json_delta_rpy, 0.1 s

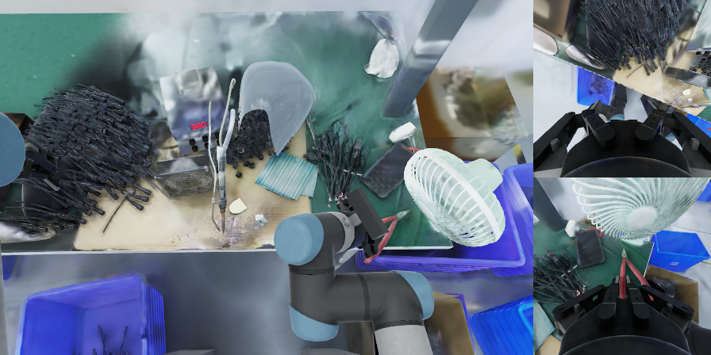R 351 -270 46, 28 -65 -71, -92 -40 0, 11. L 354 369 232, -16 -8 -98, 42 -91 0, 85. Camera 142 -37 748, 42 0 -91, -1 -100 0

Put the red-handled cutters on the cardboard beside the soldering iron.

{"right": {"position": {"x": 0.3, "y": -0.4, "z": -0.9}, "grip": 0.00}}
